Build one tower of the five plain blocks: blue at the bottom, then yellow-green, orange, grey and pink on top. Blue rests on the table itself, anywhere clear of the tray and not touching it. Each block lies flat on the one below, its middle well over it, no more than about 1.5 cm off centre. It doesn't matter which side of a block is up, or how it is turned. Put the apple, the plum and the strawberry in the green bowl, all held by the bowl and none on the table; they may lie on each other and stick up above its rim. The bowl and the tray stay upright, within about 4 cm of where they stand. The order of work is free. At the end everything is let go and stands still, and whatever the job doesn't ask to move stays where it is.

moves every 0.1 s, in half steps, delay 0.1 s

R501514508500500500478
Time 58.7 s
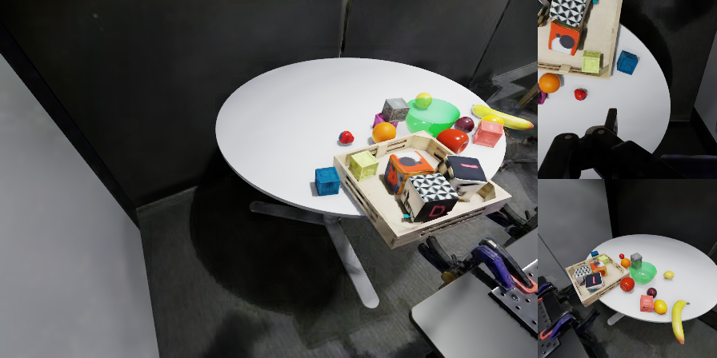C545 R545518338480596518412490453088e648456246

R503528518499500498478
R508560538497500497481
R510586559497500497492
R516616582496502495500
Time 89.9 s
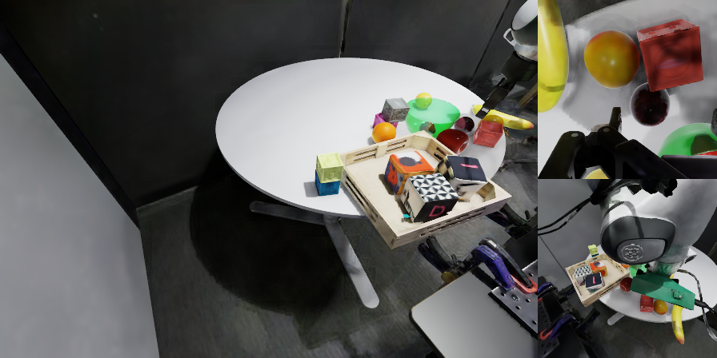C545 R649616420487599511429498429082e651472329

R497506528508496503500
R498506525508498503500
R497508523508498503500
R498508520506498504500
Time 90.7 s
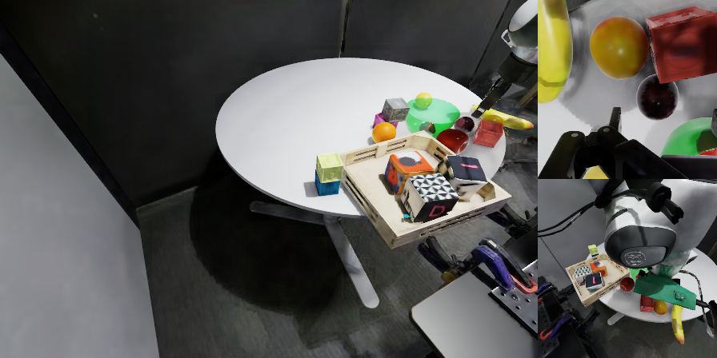C545 R649617423485598514431499428082e653474330

R497496499
R499496498
R500498496
R500498496
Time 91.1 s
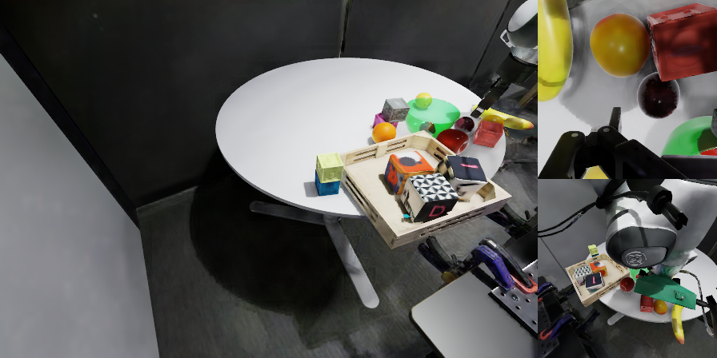C545 R648617424484598514431499428082e653475331

R500498496
R500498496
R500498496
R500498496
R500498496
R500498496
R500498496
R500498496
R500498496
R500498496
R499512498
R496526502
R492548506
R490568513
R490578517
R492580521
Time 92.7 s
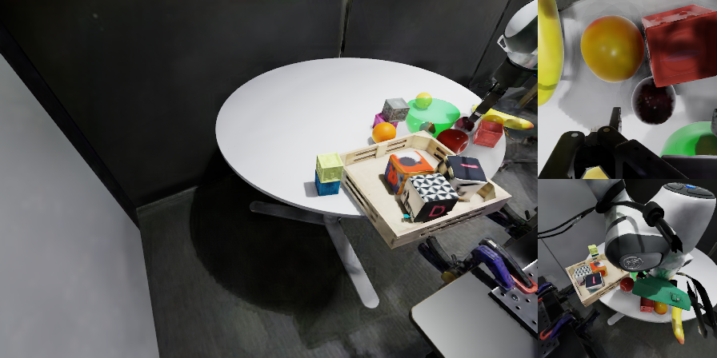C545 R647621422484598513431499428082e653476332

R495566524
R498552527
R503536527
R504524524
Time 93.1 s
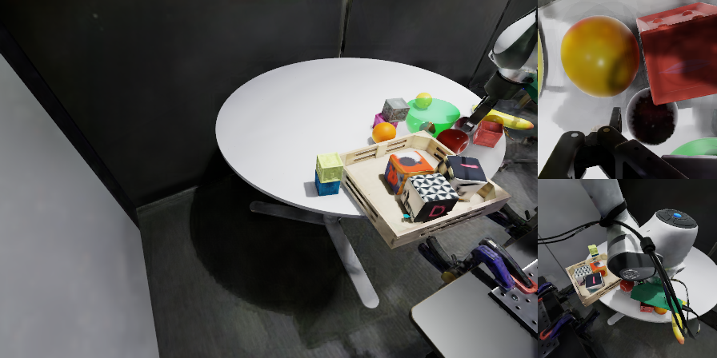C545 R645629422484598513431498428082e654481336

R505518522
R506516519
R505516517
R505518517
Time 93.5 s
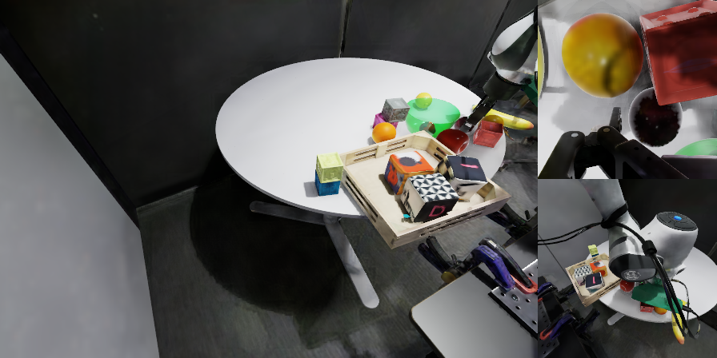C545 R645629423484598513431498428082e654482337

R503516516
R501514513
R501510508
R502504504
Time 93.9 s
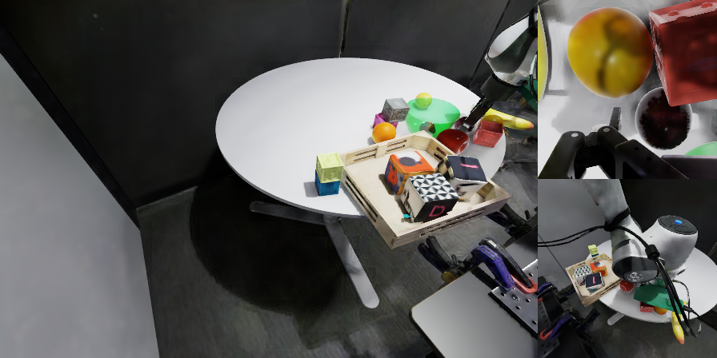C545 R646631425484598514431499428082e654484339

hold
R501496497
R500494496
R500494496
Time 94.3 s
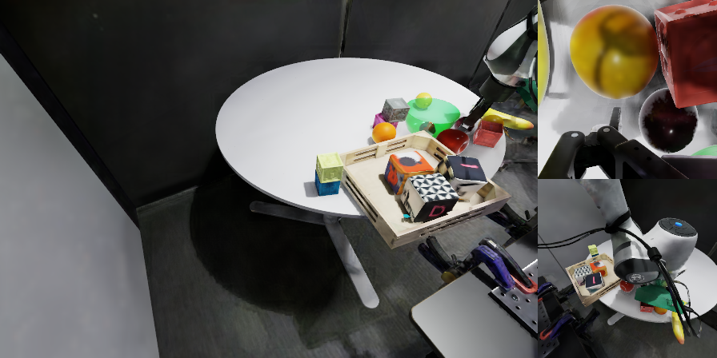C545 R646632426485598514431499428082e654485339

R500494496
R500494496
R500494496
R500494496
R500494496
R500494496
R500496496
R499496494
R499498494
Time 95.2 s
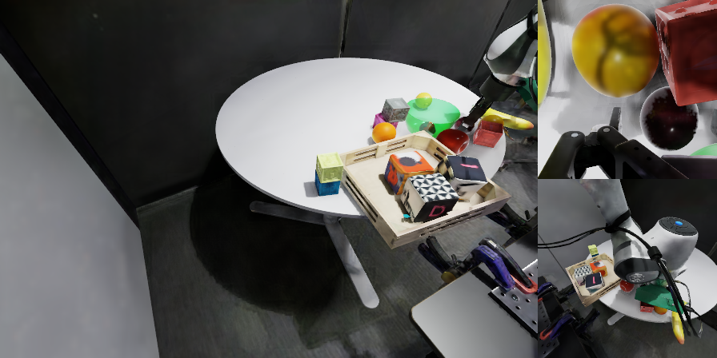C545 R646632426485598514431500428082e654485339

R499498494
R500500496
hold
hold
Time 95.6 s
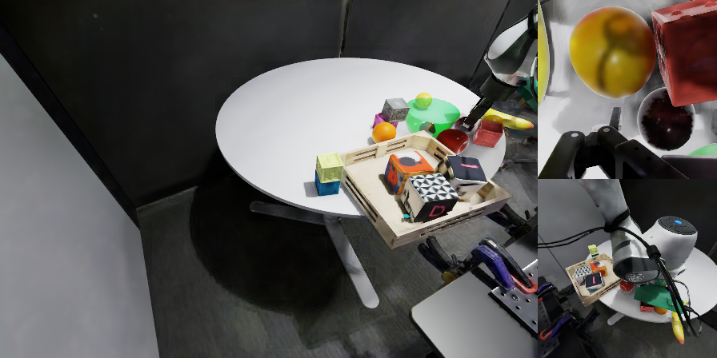C545 R646632425485598514431499428082e654484339

hold
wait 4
R498500501500500500460
R498500501500500500460
R498500501500500500460
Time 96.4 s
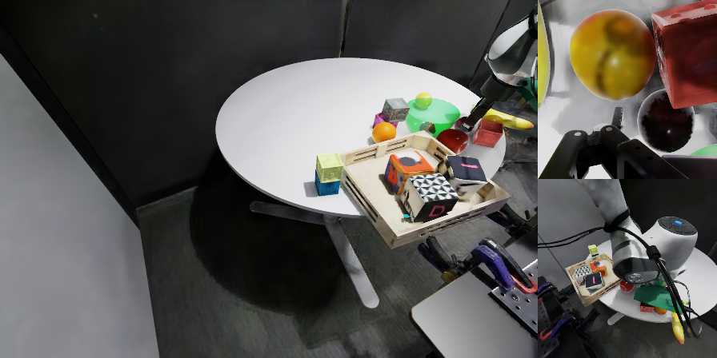C545 R646632425485598514431499428074e654484339

R498500501500500500460
R498500501500500500460
R498500501500500500460
R498500501500500500460
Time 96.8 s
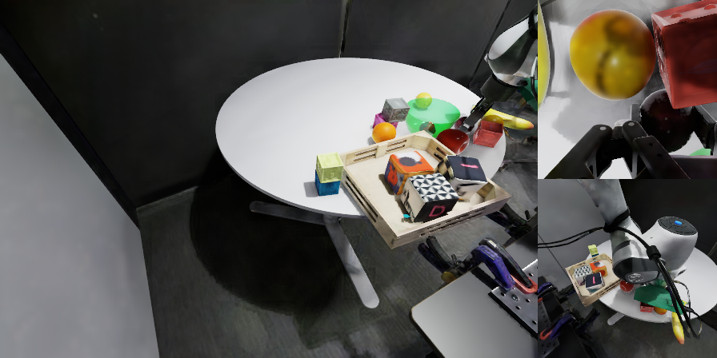C545 R646632425485598514431499428050e654484339

R498500501500500500460
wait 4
R498482501
R498464501
R498424501
R498390496497502499490
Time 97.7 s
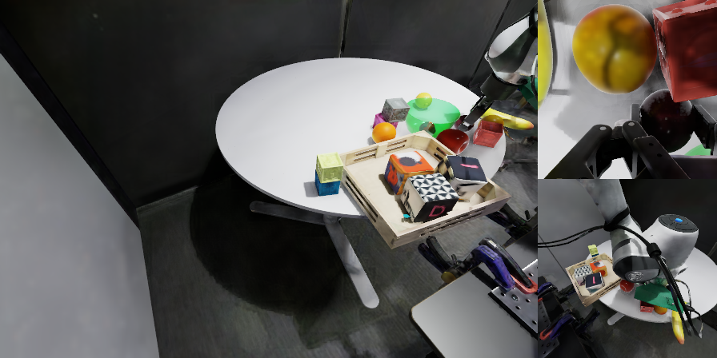C545 R646630426485598515430500428050e653483338

R494362492494506496490
R493346488491510493490
R481354486488514492490
R472366486487514490490
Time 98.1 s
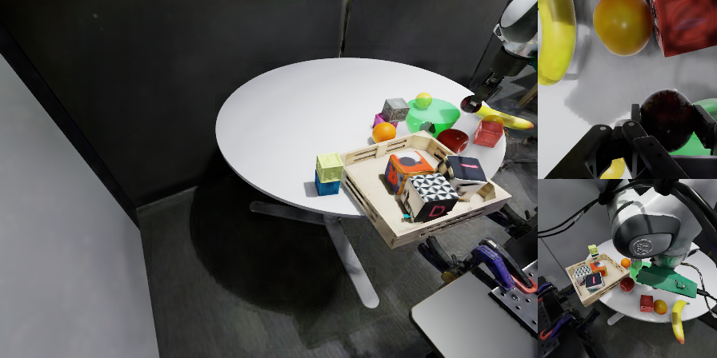C545 R645612428487598514428500430050e650474330

R457402492489514489490
R447432499490514491490
R427482507487516490490
R414520517485518491490
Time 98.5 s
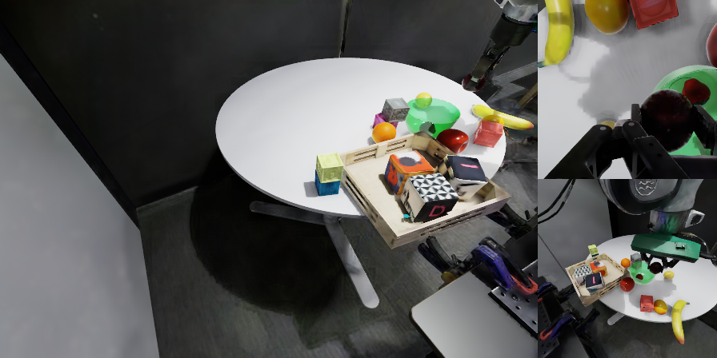C545 R637596428492599510423500436050e642466323

R410560528485518491490
R409588537485518491490
R423606539486516493490
R437614540488514492490
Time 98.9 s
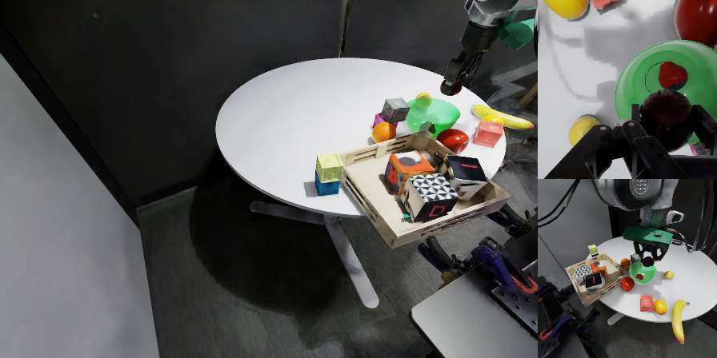C545 R622600428496600505418500443050e636469327

R457608538489512494490
R472600536491508495490
R487586532494506496490
R499574529
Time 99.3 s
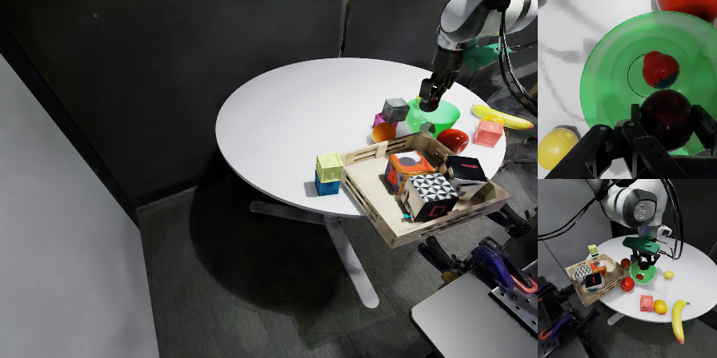C545 R614614430499600500415499448050e632478336

R504558524
R506546524
R505532522
R503524523
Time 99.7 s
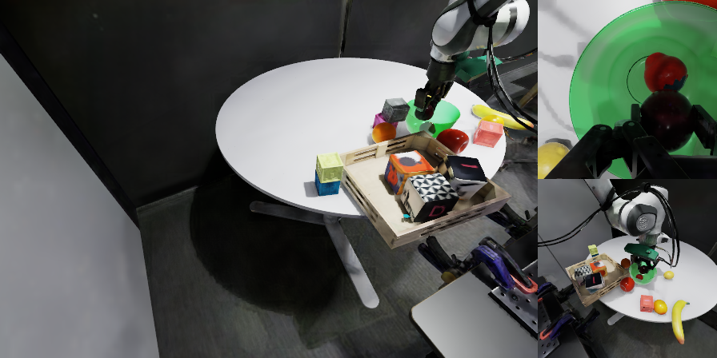C545 R614621431499600498414498449050e631483340

R502518521
R502516519
R502516519
R501518517
